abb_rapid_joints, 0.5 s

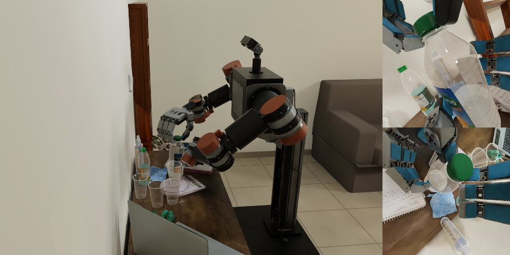R joints 153 -90 2 87 -15 -34 -104, 407 9 219, -1 -1 -100, -94 -33 1, 18, tips -98 -66 135, -97 -108 134, -62 -108 119, -37 -124 115. L joints -142 -88 -7 67 -101 -34 -32, 411 5 119, 98 -16 -8, -16 -99 -1, 61, tips -104 54 142, -117 144 144, -80 144 139, -47 148 131. Camera 523 1775 936, -10 -93 -34, -99 11 0
T_ROB_R: MoveAbsJ [153.4,-90.0,1.6,86.7,-15.3,-34.4,-103.8], vmax, fine, tool0;
T_ROB_R: g_MoveTo 17.8;
T_ROB_R: Set_thumb [-98.0,-66.5,135.3];
T_ROB_R: Set_index [-97.1,-108.1,133.6];
T_ROB_R: Set_middle [-61.8,-108.5,118.6];
T_ROB_R: Set_ring [-36.5,-123.9,114.5];
T_ROB_L: MoveAbsJ [-142.5,-87.7,-7.0,67.2,-100.7,-34.3,-31.6], vmax, fine, tool0;
T_ROB_L: g_MoveTo 60.6;
T_ROB_L: Set_thumb [-104.1,53.9,141.7];
T_ROB_L: Set_index [-117.2,143.8,143.6];
T_ROB_L: Set_middle [-80.0,143.7,138.6];
T_ROB_L: Set_ring [-47.2,148.5,130.5];

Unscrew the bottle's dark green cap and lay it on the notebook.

T_ROB_R: MoveAbsJ [165.4,-90.4,-5.5,52.2,-0.5,34.2,-108.1], vmax, fine, tool0;
T_ROB_R: g_MoveTo 16.8;
T_ROB_R: Set_index [-97.4,-108.5,133.8];
T_ROB_R: Set_ring [-36.3,-123.5,114.2];
T_ROB_L: MoveAbsJ [-142.3,-88.1,-15.3,54.7,-112.3,-57.9,-6.0], vmax, fine, tool0;
T_ROB_L: g_MoveTo 58.9;
T_ROB_L: Set_thumb [-101.3,54.3,141.6];
T_ROB_L: Set_index [-117.0,143.7,143.6];
T_ROB_L: Set_middle [-80.6,144.7,138.9];
T_ROB_L: Set_ring [-47.3,148.7,130.6];
